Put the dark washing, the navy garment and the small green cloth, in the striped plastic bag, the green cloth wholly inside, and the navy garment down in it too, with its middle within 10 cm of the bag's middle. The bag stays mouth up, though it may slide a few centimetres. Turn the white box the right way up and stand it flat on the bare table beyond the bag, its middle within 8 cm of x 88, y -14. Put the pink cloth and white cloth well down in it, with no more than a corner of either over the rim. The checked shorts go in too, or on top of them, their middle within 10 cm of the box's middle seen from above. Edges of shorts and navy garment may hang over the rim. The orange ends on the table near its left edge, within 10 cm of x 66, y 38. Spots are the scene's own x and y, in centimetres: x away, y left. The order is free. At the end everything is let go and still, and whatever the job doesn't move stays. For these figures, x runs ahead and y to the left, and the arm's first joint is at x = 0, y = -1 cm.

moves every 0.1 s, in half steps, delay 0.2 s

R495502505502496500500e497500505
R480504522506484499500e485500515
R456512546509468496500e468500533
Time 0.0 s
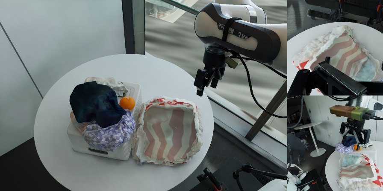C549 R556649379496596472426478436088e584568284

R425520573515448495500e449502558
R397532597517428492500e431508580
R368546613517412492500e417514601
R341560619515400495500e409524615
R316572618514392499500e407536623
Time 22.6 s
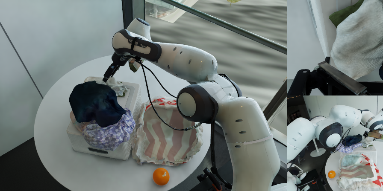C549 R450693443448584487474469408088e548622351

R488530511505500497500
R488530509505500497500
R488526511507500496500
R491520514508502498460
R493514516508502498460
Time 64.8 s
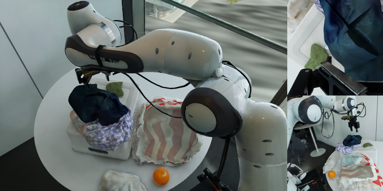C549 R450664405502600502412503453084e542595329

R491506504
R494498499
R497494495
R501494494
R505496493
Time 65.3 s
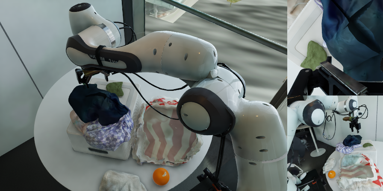C549 R448667408500600500413500451084e541598331

R507498494
R507498494
R507498494
R507498494
R507498494
R505498495
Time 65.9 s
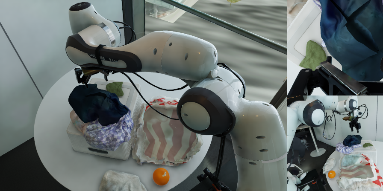C549 R447667407499600499413499451084e541598331

R505500497
R505500497
R504500497
hold
hold
hold
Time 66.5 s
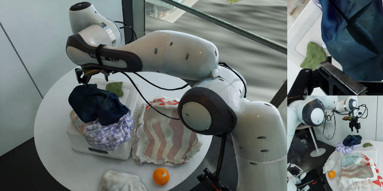C549 R448666407500600499413500451084e542597331

hold
hold
R511506522
R523510542
R538516566
R546522582
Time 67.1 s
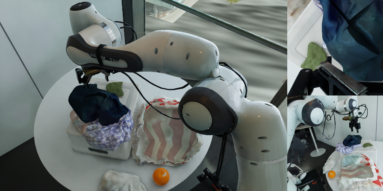C549 R449666407500600499413500451084e542597331

R540524584
R529534580500500502500
R518540570
R511542561
R503540555
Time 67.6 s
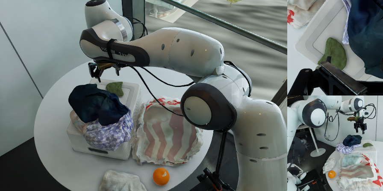C549 R460669419501600499412501452084e545599335

R495530546
R492528540
R491528535
R490528531
R492528530
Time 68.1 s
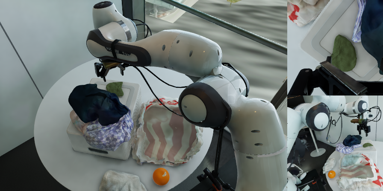C549 R463675424501600498412500453084e545602338

R492528530
R492526528
R492526528
R491522526
R491518524
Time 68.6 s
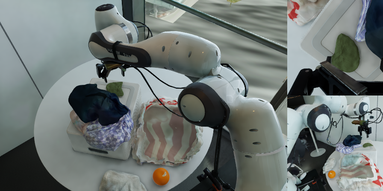C549 R464678426501600498412500453084e545604339

R490514522
R488512521
R488510521
R488510521
R490510519
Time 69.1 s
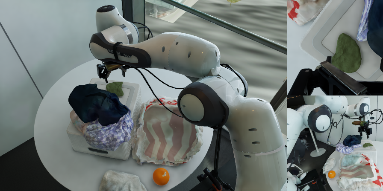C549 R464679427501600498412500453084e545605339

R491508514
R494504509
R497500505
hold
R502496500
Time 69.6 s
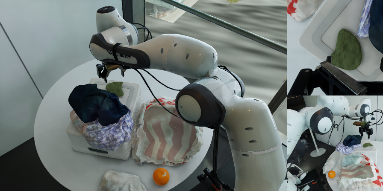C549 R463681429500600499412499452084e544607341

R504498497
R505498497
R505500497
R505500495
R503500495
R503500495
R503500495
R503500495
R503500495
R503500495
R503500495
R503500495
R504498497
R502498498
R502496498
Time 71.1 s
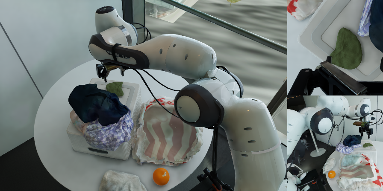C549 R462681430500600500412500452084e543607341

R502496498
R502522498
R502548498
R502574500
R499584504
R497572507
R494564509
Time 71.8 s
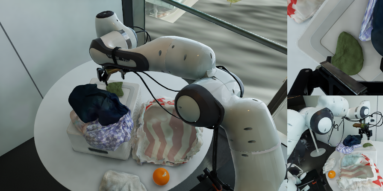C549 R463686428502600499413501451084e543607341

R492554512
R490548512503502505500
R488538513503502505500
R489534515503502504500
R488532513
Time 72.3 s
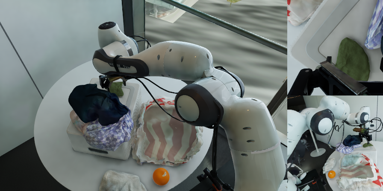C549 R464696428502600498413501451084e544608341

R488536511
R486540511
R486542511
R486538511
R486530513
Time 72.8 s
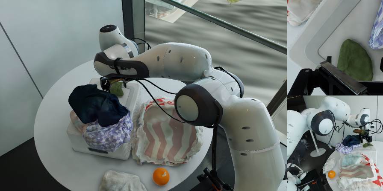C549 R465699428502600498413501452084e544609342

R488526511
R488524511
R488522511
R488522511
R488522511
R489520508
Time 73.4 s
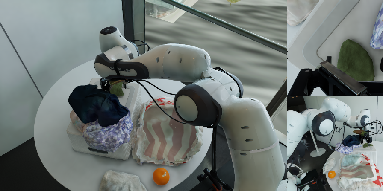C549 R464701428501600498412500452084e544610342

R491516506
R493508504
R495500503
R494496501
R494494501
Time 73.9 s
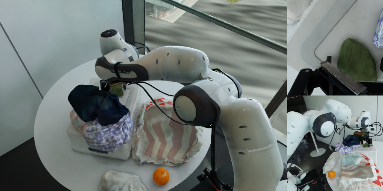C549 R463704429501600499412500452084e543611343

R496494501
R498494500
R500496502
R502496502
R504496501
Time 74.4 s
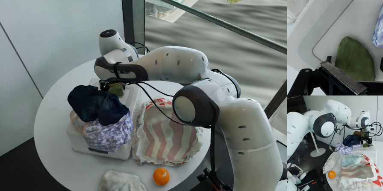C549 R462704429500600500412500452084e543612343

R504498499
R504498499
R504498499
hold
hold
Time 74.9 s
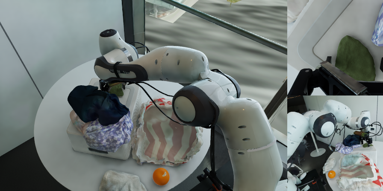C549 R462704429500600500412500452084e543612343

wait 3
R500502498
R500506498
R500508498
R500512498
R500514498
R500516498
R500518498
R498518498
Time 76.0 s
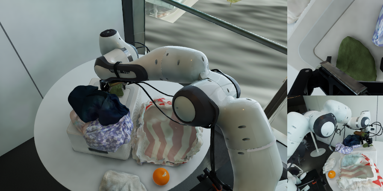C549 R463704429501600499412500452084e543612343

R498520498
R498522498
R496520499
R496518499
R496516499
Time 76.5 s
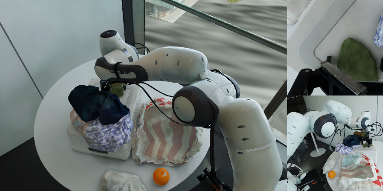C549 R463705429501600499412500452084e543612343

R500500500500500500500
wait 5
R498496498
R498494498
R497494496500500500460
R497494496500500500460
R499496496500500500460
R505502497498500498460
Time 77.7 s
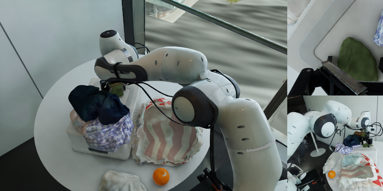C549 R463705429501600499412501452077e543612343

R512506498498500498460
R514508499498502498460
R514508499498502498460
R514508497498502498460
R514508497
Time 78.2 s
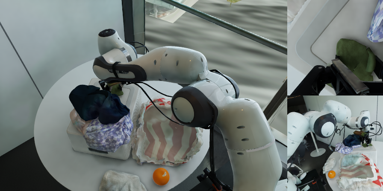C549 R461704429500600500412500452058e542612343

R514508497
R514508497
R514508497
R514508497
R514508497
R514508497
R514508497
R514508497
R514508497
R514508497
R514508497
R514480497
R512452498500502500490
R512406498
R507366496503502504490
R505334495503502505490
R504322489503502505490
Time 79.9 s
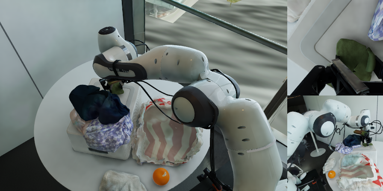C549 R462699430501600500412501453057e543611342

R501322487503502505490
R499330486503500505490
R497354486503500505490
R496374489501500506490
R496418491
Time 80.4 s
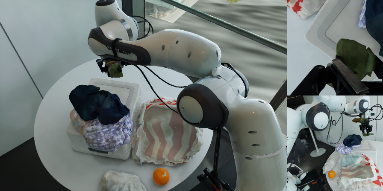C549 R464669430499600504411501455057e544603338

R495454495
R495480497
R495492497
R495494497
R495494497
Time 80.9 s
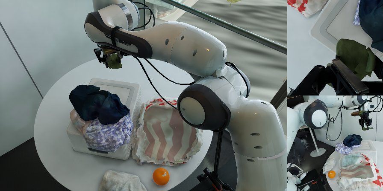C549 R464657430498600505410501456057e544601336

R495492497
R496494499
R498496500
hold
hold
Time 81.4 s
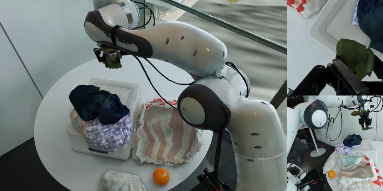C549 R463656429497600505410500455057e544601336

hold
hold
R528500486498506498490
R554498473495514497490
R579502457495520495490
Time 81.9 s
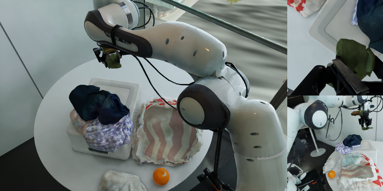C549 R463657429497600504411499455057e545600335

R597502445495524495490
R605502437497526495490
R586502443499522494490
R588512441501524494490
R590522441503524495490
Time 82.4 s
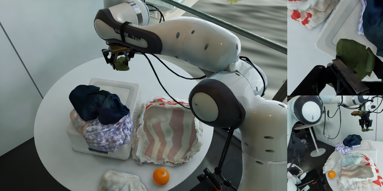C549 R475657425498600499407498464056e552592332

R597532437503526495490
R585526448503522495490
R591528446504524497490
R593530446505526497490
R601536444506528499490
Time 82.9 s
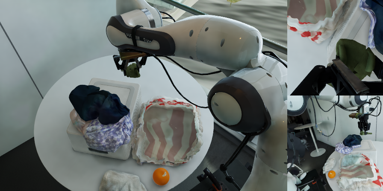C549 R485661418500600497404499473056e558583324

R586530452506524499490
R588530449506524499490
R591530446508524498490
R597536443508526498490
R584528452508522498490
